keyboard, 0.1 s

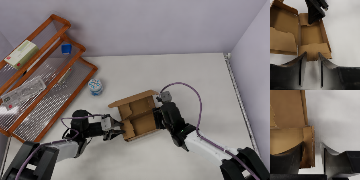R 130 880 319, -23 68 69, 94 -1 33, 44. L -46 850 257, 96 18 22, 22 0 -98, 30. Camera 918, 1 89 46, 100 -1 0

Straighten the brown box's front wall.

R> f2 x10
